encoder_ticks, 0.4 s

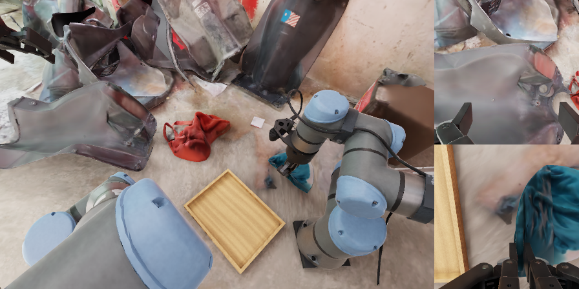R joints -28 -45 -149 -76 90 23, 199 -258 119, -1 0 -100, 61 -80 0, 9. L joints -46 -53 -111 -86 71 41, 366 405 425, 46 0 -89, -2 -100 0, 87. Camera -109 0 755, 55 -5 -83, -5 -100 2
1726,1535,350,1185,3077,2315,9,1528,1446,783,1073,2861,2515,87

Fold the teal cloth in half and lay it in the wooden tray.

1788,1547,366,1162,3076,2367,0,1528,1446,783,1073,2861,2515,87
